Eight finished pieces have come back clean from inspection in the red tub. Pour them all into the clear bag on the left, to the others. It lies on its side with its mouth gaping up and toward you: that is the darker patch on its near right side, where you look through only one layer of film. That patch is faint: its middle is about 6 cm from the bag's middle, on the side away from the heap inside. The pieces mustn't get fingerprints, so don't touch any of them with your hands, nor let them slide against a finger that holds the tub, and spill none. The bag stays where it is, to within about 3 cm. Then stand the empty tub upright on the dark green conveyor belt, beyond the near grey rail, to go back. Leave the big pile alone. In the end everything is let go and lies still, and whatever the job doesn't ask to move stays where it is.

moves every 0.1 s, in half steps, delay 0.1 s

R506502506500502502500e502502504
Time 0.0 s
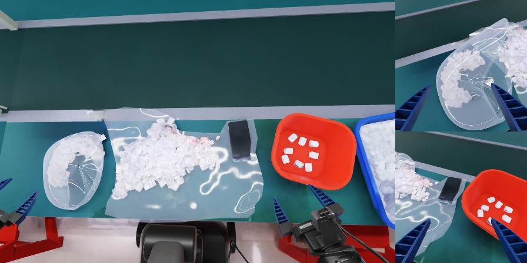C578 R556668238471559575593500537102e547622127 L347669239530557577593499464102e366646137

R525508521502510506500e513508513
R550514542503518512500e523514529
R573524557503526516500e534518544
R593530570505532516500e541520556
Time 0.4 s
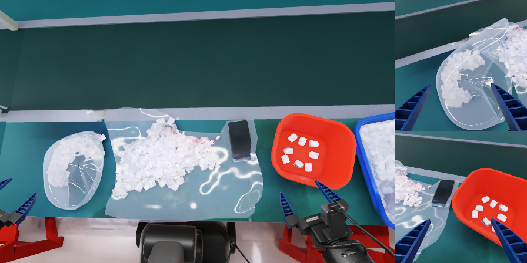C578 R564670244475557578596505527102e550623131 L347669239530557577593499464102e366646137

R608536573503536518500e543518564
R618536575503538518500e543516572
R623536570503538514500e542512574
R621532562500538510500e537506572
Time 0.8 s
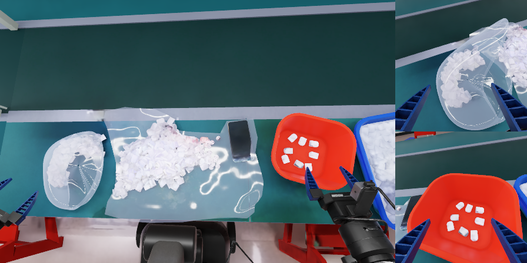C578 R587677258490553584599516501102e558626144 L347669239530557577593499464102e366646137

R615524551500534508500e531500567
R600514539500530504500e525498557
R579508528500524502500e518496543
R547502518502512500500e511498527
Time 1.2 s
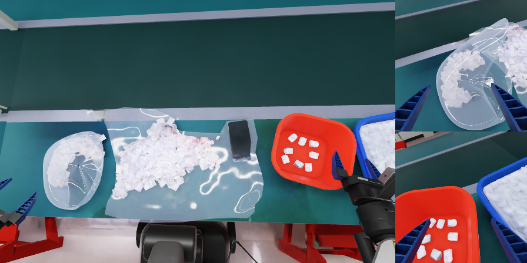C578 R609681267508552585595521478102e564627155 L347669239530557577593499464102e366646137

R518502507e505498512
R504502502
hold
hold
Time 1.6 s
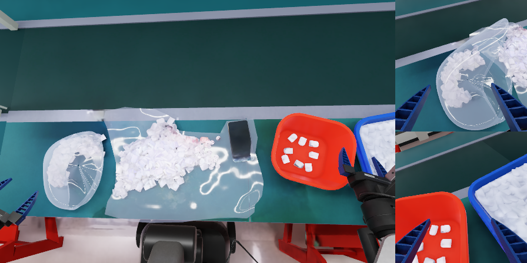C578 R613681268511552585594521475102e565627158 L347669239530557577593499464102e366646137

hold
R498512502500500500460
R496524502500500500460
R492532500500502500460
R494532500500502500466
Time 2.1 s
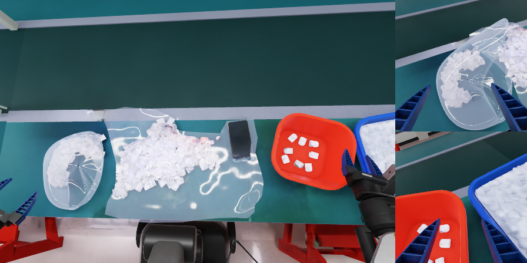C578 R613684269511552585595520475063e564628159 L347669239530557577593499464102e366646137

R492530500500500502478
R494524500500500502491
R496514500500500502463
R498504500500500500464
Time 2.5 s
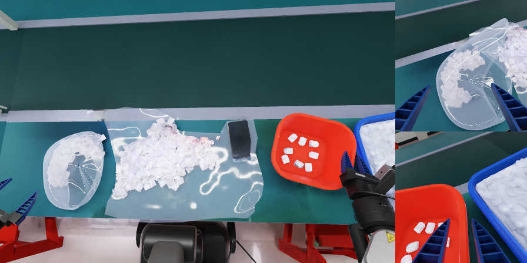C578 R612689269512552585594521475029e563631160 L347669239530557577593499464102e366646137

R498502500500500500478
R498502498
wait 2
R498490498
R498478498
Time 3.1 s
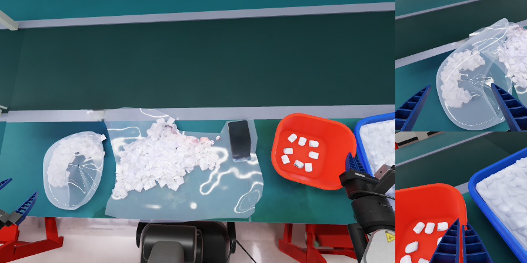C578 R611689269511552585594521474004e563631160 L347669239530557577593499464102e366646137

R502466502
R504462504
R504462504
R504464502
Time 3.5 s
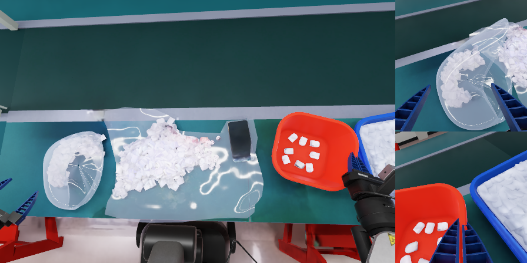C578 R611684269511552585594521474004e564628158 L347669239530557577593499464102e366646137

R504462502
R504464502
R504476504
R504488502
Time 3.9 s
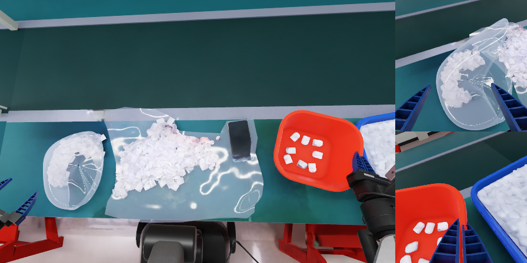C578 R611679268511552585594521475004e566624157 L347669239530557577593499464102e366646137

R502494502
R502494502
R502492504
R502494504
R502494502
R502496502
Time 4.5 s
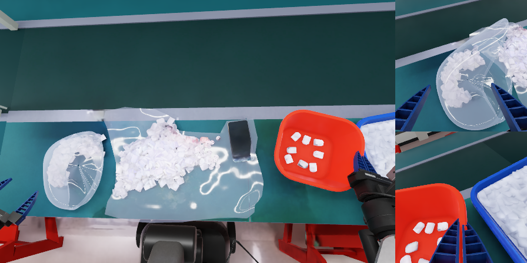C578 R611678269511552585594521475004e566623156 L347669239530557577593499464102e366646137

hold
hold
L504496508e496500504
L522488533504506496500e485502515
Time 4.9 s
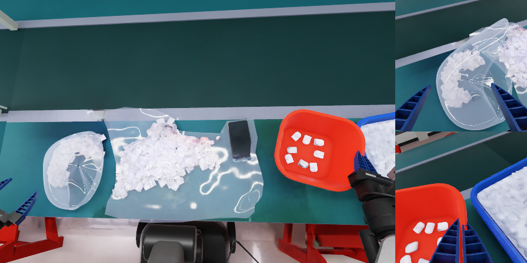C578 R611678269511552585594521475004e566623156 L347669239530557577594499465102e365646137

L545472566508512494500e466502534
L570458591510518490500e452502550
L595446606512522489500e441498567
L621434608511526487500e434490581
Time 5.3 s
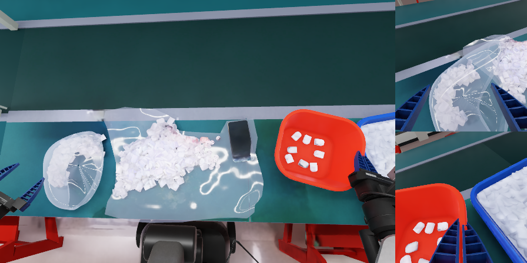C578 R611678269511552585594521475004e566623156 L355664250537552576591496458102e360646143

L641428601509530488500e430480593
L656426587506532490500e429468603
L663430566502532490500e431452607
L662438542498532492500e437438607
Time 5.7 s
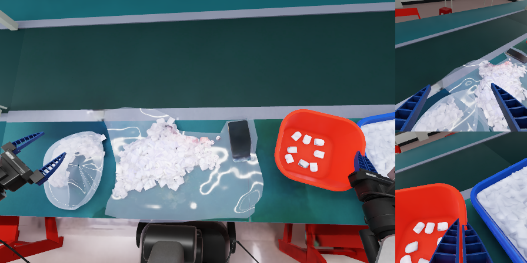C578 R611678269511552585594521475004e566623157 L386648272558543569579489440102e345641163

L649452519494528494500e447426603
L632464502490524498500e454414592
L610482491486518501500e464404582
L583492484484510503500e471400565
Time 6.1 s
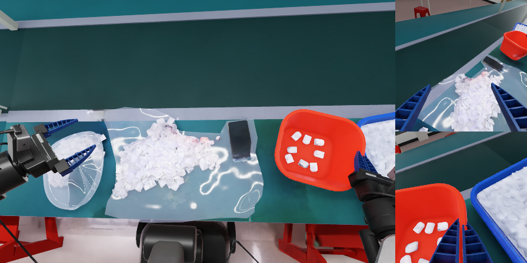C578 R611678269511552585594521475004e566623157 L415639276571544555567481429102e334625182

L557504481484504505500e480400549
L533506482486500507500e488406535
L513510485486496505500e493414522
L502508490488494505500e497424512
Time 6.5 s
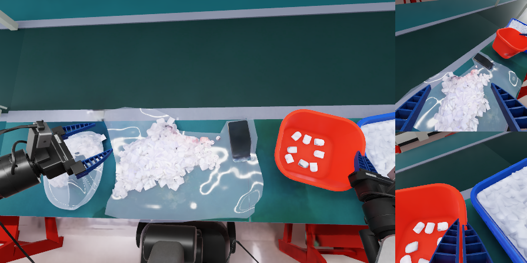C578 R611678269511552585594521475004e566623157 L425639273571551549567473431102e330607191

L494506494488494503500e498438506
L494502496492494502500e500454502
L494502500496494502500e500474500
Le500490498
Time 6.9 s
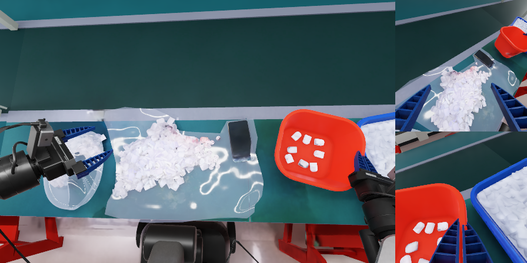C578 R611678269511552585594521475004e566623157 L424641272568555548571469436102e330595193

hold
hold
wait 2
R478504509500496504496e500502504
R422510538499486512496e497514514
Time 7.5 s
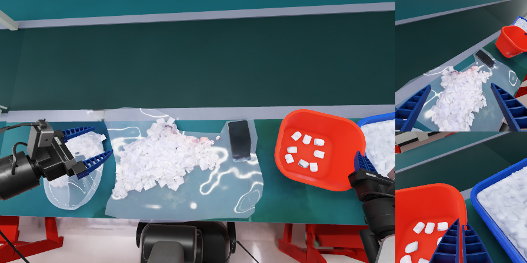C578 R611678269511552585594521475004e566624157 L424641272567556549571470436102e330594193

R341514572499470520496e493528530
R264508593499456526496e488542547
R206496594495444530496e485548561
R167472578495436528496e480550577
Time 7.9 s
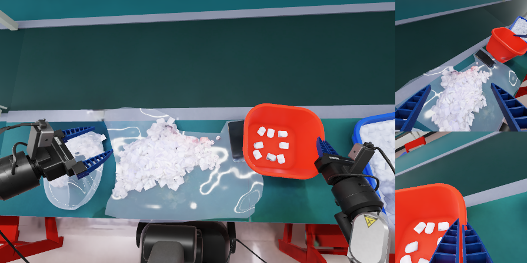C578 R576680282484554583594535495004e565629163 L424641272567556549571470436102e330594193

R292472544499460514496e486532551
R287462520498458510496e483530555
R232450501494446506496e474534579
R290450498500458508497e479524559
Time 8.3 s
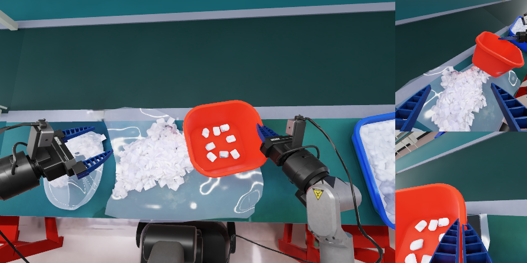C578 R526675290452554569586546524004e561636176 L424641272567556549571470436102e330594193

R319442482502462500496e477518561
R292440456500456492496e468518580
R261412437508450492496e458516596
R315424435511460487496e460508586
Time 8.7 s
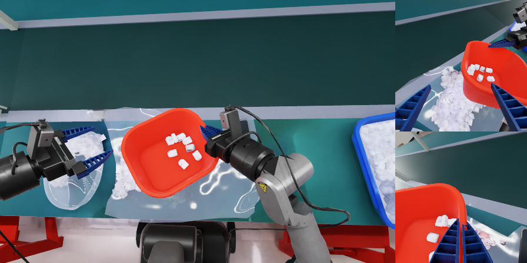C578 R484663284435556551576545548004e556640191 L424641272567556549571470436102e330594193

R361436438511468487496e463502572
R404452450512478491496e471498555
R443470471508488496496e483498531
R475488485504496498496e493500514
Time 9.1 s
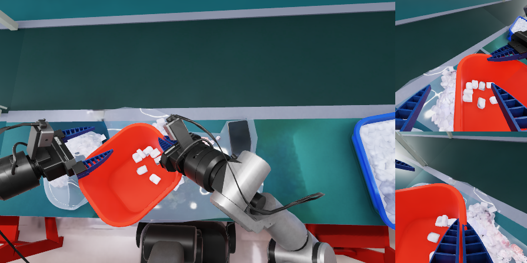C578 R460652274430558542568536564004e550640204 L424641272567556549571470436102e330594193

R492496496
R496500498
R496500498
R496500498
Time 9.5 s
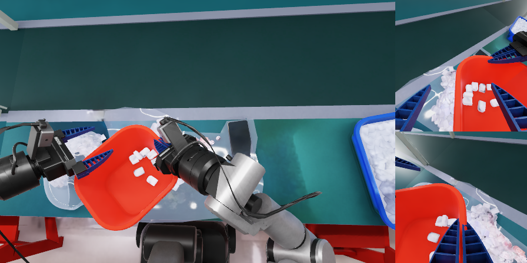C578 R458651273431558542568534565004e549640205 L424641272567556549571470436102e330594193

R496500498
hold
R498492502 L500500500500500500460
R498486504 L500500500500500500460
R498482504 L500500500500500500460
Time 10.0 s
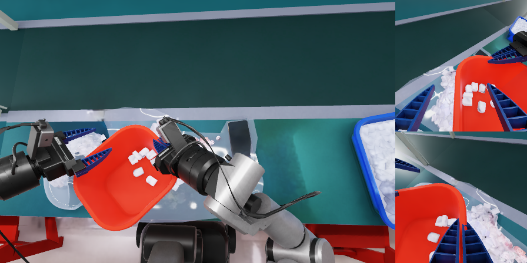C578 R457650273430558542568534565004e549640206 L424641272567556549571470436079e330594193

R500484506e521468515 L500500500500500500461
R502486506e525464515 L500500500500500500474
R504492506 L500500500500500500489
R500492504
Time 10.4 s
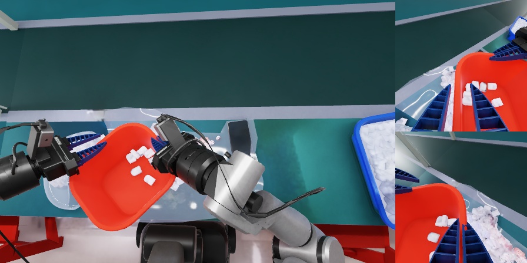C578 R457647274430558542568534565004e551635208 L424641272567556549571470436032e330594193

R500490504
R502492504e512478509
R502492504e514476507
R502496504
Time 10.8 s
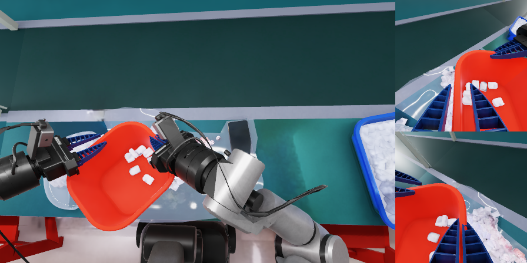C578 R457645274430558542568534565004e552633210 L424641272567556549571470436031e330594193

R500494504
R502494504
R502494504
R502492504
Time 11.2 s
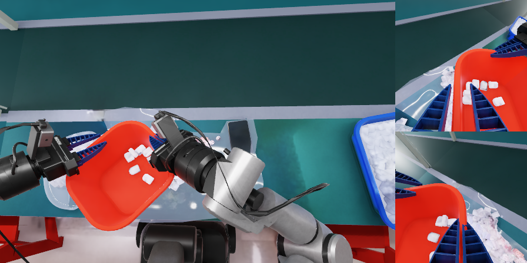C578 R457644274430558542568534565004e553631211 L424641272567556549571470436031e330594193

R502490504e508482508
R502492506e510480506
R502494504
R502494504
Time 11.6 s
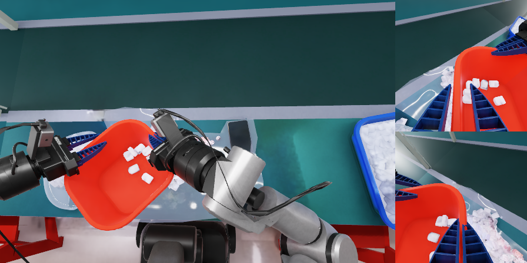C578 R457643275430558542568534565004e554629212 L424641272567556549571470436031e330594193

R502496504
R502498504 L500500500500500500469
L500500500500500500469
L500500500500500500483
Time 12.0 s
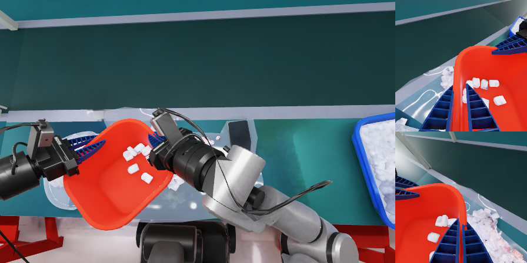C578 R457642275430558542568534565004e554628213 L424641272567556549571470436017e330594193

hold
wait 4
R502500502500500500540
R502500502500500500540
R502500498500500500540
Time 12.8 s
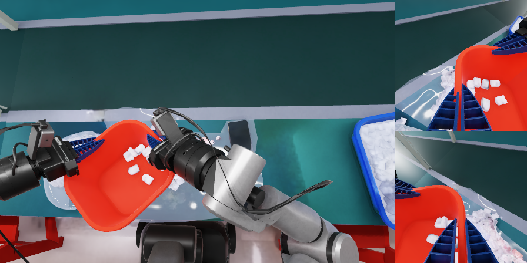C578 R457642276430558542568534565023e554628213 L424641272567556548571470436003e330594193

R500502498500498500522 L496500504
R500502498500498500509 L496500504
hold
hold
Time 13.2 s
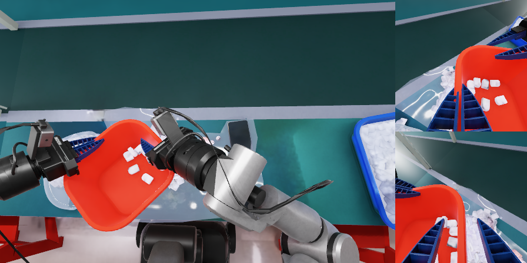C578 R457642276430558542568534565055e554628213 L424641272567556549571470436003e330594193

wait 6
R508474494510492492500e504482510
R523418477531474477500e515444525
R534374462548460464500e524414533
R530392467545468468500e517424525
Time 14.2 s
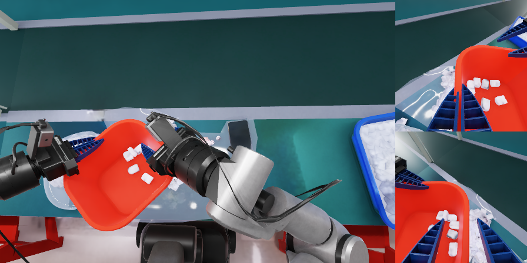C578 R460633272431561540561518577055e556623215 L424641272567556549571470436003e330594193

R515446485523486485500e509462512
R504486496506496496500
hold
hold
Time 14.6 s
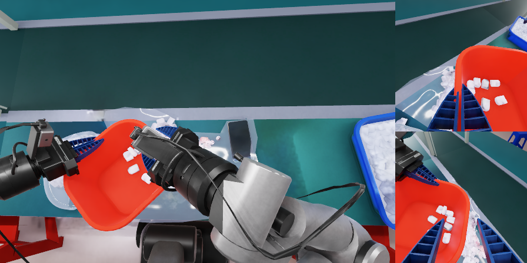C578 R463623269433562542554501584055e558614217 L424641272567556549571470436003e330594193

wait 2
L498502498498500498497e500500498
L492510496494496498497e498506494
L482522493486492499497e498512492
L473532487478490497497e495520486
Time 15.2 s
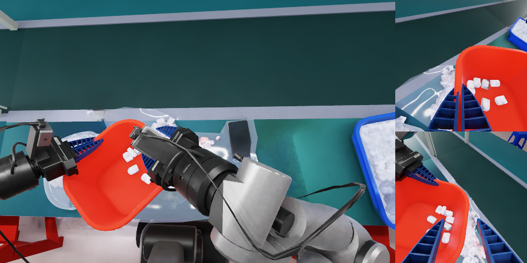C578 R463623269433562542554500584055e558614218 L423642272567557548572467439003e329595192

L465540484472486495497e495524480
L457548476468480494497e495528474
L450552468462478492497e494530464
L442554459458476492497e494530458
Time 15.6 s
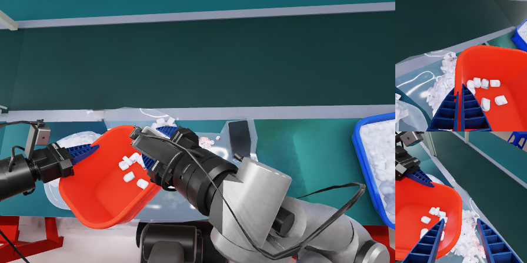C578 R463623269434562542554500584055e558614218 L415650267564564543576453455003e329600187

L436550453455474490497e496526450
L431548443455474490497e497522442
L429544435455472490497e499518438
L427538427455472490497e501512432
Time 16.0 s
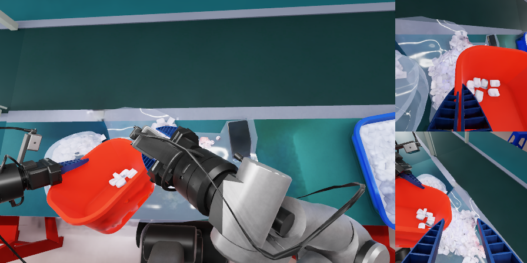C578 R463623269434562542554500584055e558614218 L402660257562571533578439486003e328604177

L426532421455472490497e505504432
L428524419457472490497e507498432
L434514419462474492497e509492434
L438506421466476494497e511486439
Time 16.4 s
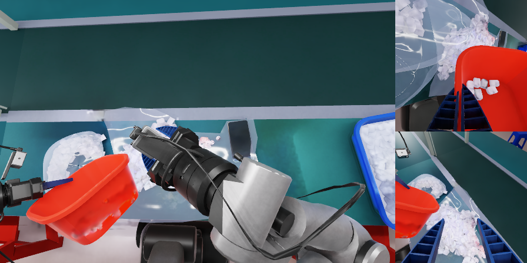C578 R463623269434562542554500584055e558614218 L388665242562575522573434520003e329605164

L446500426470478495497e511482445
L453496434474482495497e512480453
L463494446478486495497e510482465
L474496459484490497497e509486474
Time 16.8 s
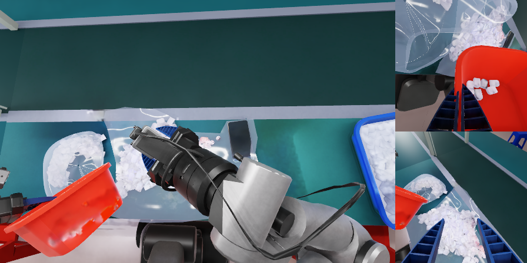C578 R463623269434562542554500584055e558614218 L378665228562577516566438543003e331602154

L487496475490494498497e505492484
L495498486e504496492
L500500494
L500500496
